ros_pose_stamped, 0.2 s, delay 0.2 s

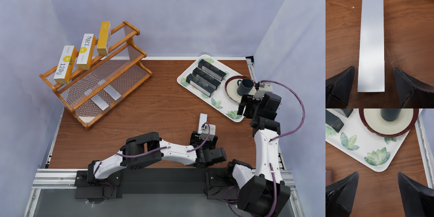R 286 -382 180, 81 -13 -57, -16 -99 0, 67. L 187 -183 31, 87 -17 -46, -19 -98 0, 66. Camera -168 16 966, 49 -1 -87, 0 -100 1
right_pose: {position: {x: 0.2859, y: -0.3824, z: 0.1798}, orientation: {x: 0.883, y: -0.072, z: 0.462, w: 0.036}}
right_gripper: {position: 0.0673}
left_pose: {position: {x: 0.1874, y: -0.1835, z: 0.0315}, orientation: {x: 0.851, y: -0.082, z: 0.516, w: 0.050}}
left_gripper: {position: 0.0657}

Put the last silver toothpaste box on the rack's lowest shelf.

right_pose: {position: {x: 0.2861, y: -0.3823, z: 0.1799}, orientation: {x: 0.883, y: -0.072, z: 0.462, w: 0.037}}
right_gripper: {position: 0.0675}
left_pose: {position: {x: 0.1873, y: -0.1823, z: 0.0275}, orientation: {x: 0.854, y: -0.087, z: 0.511, w: 0.045}}
left_gripper: {position: 0.0666}
